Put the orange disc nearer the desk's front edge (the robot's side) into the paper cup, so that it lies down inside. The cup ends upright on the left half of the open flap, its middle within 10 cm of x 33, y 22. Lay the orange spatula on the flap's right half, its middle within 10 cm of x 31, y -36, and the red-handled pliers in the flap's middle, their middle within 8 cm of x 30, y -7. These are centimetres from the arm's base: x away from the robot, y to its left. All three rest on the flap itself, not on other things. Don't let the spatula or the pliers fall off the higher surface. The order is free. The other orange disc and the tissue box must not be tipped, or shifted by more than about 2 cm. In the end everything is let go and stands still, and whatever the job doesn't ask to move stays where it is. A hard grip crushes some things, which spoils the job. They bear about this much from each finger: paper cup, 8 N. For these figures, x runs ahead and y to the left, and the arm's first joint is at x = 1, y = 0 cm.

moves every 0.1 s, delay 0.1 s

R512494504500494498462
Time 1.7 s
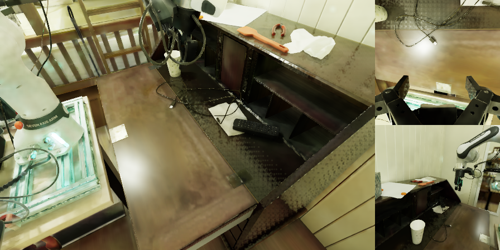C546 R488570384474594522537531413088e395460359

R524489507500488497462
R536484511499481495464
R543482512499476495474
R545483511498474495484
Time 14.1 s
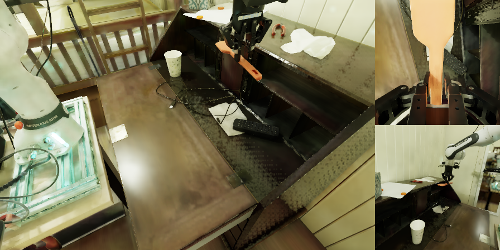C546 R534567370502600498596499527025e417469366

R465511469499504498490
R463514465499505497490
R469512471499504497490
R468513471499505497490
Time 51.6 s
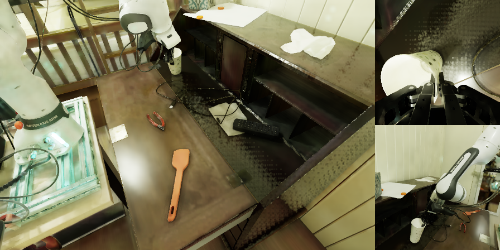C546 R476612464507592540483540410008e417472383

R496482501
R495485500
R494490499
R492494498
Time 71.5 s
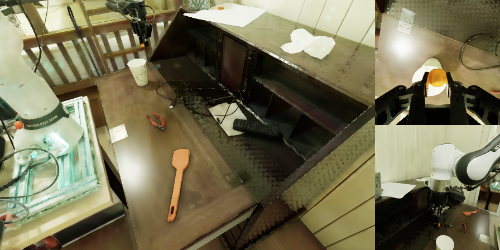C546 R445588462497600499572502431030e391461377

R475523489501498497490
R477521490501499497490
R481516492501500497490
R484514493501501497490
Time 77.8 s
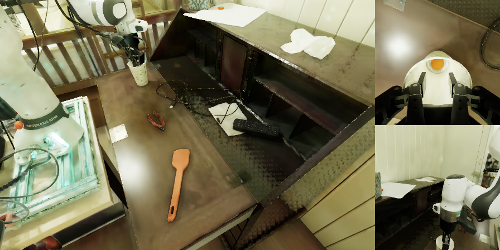C546 R433614457500600500573500432039e400465383

hold
hold
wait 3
R500489499
R502477497
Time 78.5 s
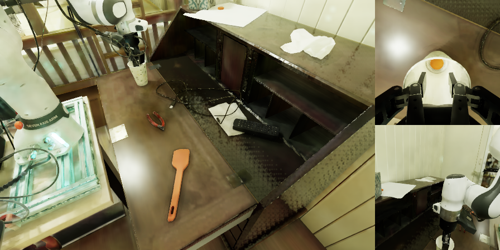C546 R433613457500600500573500432039e398464382

R509460487
R515447477
R524445463501499500500
R530449451501501499500
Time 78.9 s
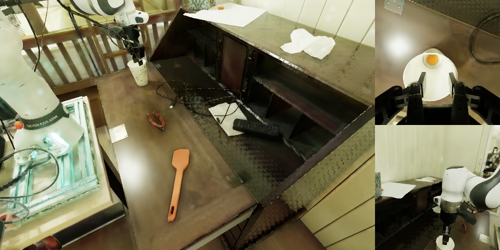C546 R436603454499600499572500431039e392462378

R530463447501502499500
R527475448501502500500
R523483452501502500500
R515492467
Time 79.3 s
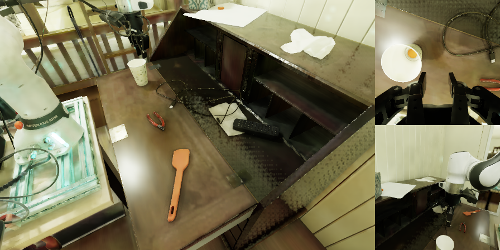C546 R447590441501600499569499428039e379459369

R515494468502502501500
R517494467502502501500
R521493462502503501500
R516495469
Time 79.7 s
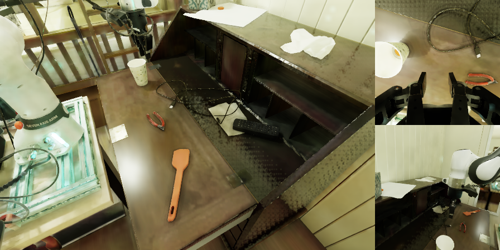C546 R453587431501600499566498425039e376459366

R517495468502502501500
R518496467501502501500
R522495462501502501500
R517497469
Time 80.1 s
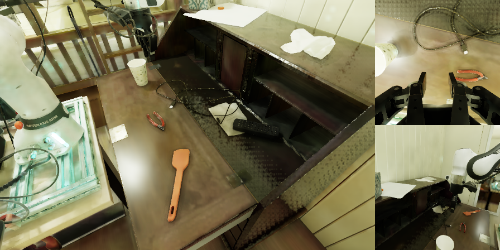C546 R459585422501600499562499422039e374459364

R519498467501501501500
R521498466500501500500
R526497461500502500500
R521498469
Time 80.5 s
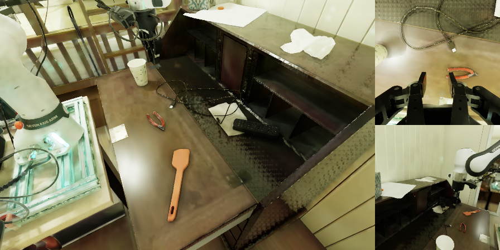C546 R465583413500600500558500419039e374459363

R522498468500501500500
R522498469
R523498469500500501500
R522499471
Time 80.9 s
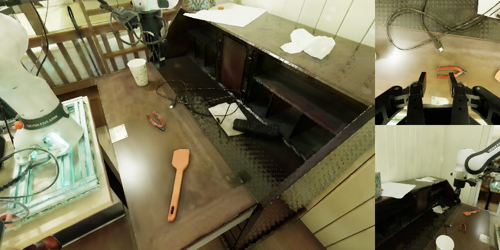C546 R471582404501600500555499416039e375459362

R517501480
R515503484500499501500
R513504487
R513505487
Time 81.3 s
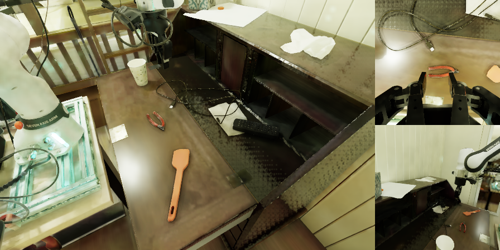C546 R475580398501600500553499415039e375459362

R513505487
R513505487
R512505488500498501500
R512505488
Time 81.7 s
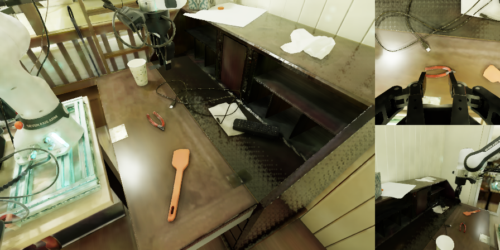C546 R477580395501600500552499415039e376459362

R512505488
R510505490
R509505493
R507506495500497501500
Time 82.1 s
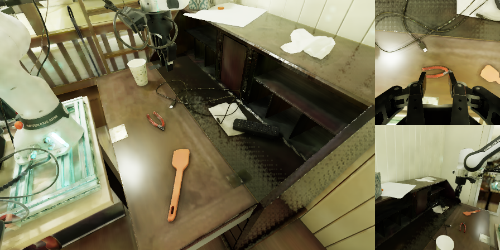C546 R479580393501600500551499414039e377459361

R506506496500497501500
R506506496500497501500
R506505496500497501500
R506505497
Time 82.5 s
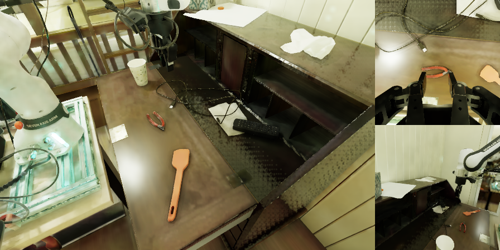C546 R479580392501600500552499415039e378459362

R505504498
R503502500
R501501501
R500499502
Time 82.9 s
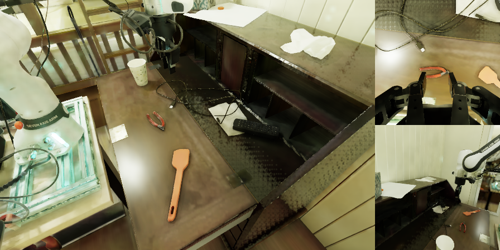C546 R481581391500600500554500416039e380459362

R500499502
R499499502
hold
hold
hold
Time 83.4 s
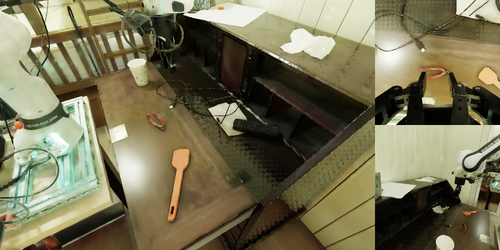C546 R481581392500600500554500416039e380459362

hold
hold
hold
hold
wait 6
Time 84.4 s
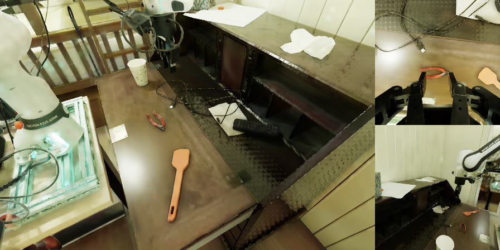C546 R481581392500600500554500416039e380459362

hold
hold
hold
hold
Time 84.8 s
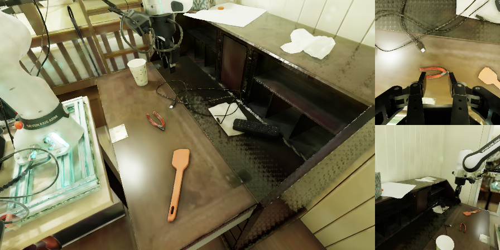C546 R481581392500600500554500416039e380459362

done
